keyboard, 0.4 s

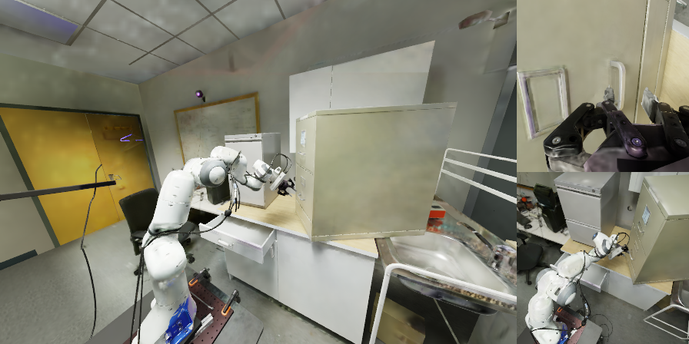R 224 400 958, 75 66 -1, -66 75 -1, 39. Camera 658, -1 24 97, 100 6 0

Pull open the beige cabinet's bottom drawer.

> d26 f23 x1
